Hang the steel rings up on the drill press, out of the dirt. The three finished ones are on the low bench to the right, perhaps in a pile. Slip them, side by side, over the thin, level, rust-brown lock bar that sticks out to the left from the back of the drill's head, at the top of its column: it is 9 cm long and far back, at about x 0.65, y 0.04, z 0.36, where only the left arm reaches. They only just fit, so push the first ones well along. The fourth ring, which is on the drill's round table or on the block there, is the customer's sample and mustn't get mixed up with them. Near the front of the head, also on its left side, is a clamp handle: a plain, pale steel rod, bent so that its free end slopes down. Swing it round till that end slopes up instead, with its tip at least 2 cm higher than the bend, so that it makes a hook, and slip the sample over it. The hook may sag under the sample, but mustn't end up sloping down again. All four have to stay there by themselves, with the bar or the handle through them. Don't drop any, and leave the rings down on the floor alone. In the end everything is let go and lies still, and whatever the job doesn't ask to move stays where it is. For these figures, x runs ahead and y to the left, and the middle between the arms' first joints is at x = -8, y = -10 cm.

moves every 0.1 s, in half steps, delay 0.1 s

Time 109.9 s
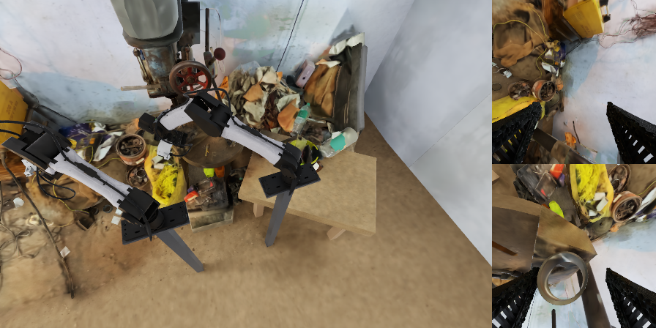C558 R418723428494585552404480522092 L301707400448547571486413547093

R509508498 L503562462489494491500
R506506497 L506546473492496494500
R504504496 L503522489
R504504496
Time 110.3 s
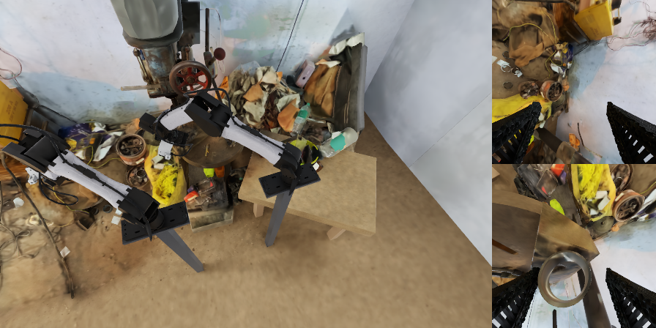C558 R419724429495585553404481521092 L301716394448553567481416551093

R504504496 L498494504
R504504496 L498494504
R504504496 L498494504
R504504496 L498494504
R504504496 L498494504
R504504496 L498494504
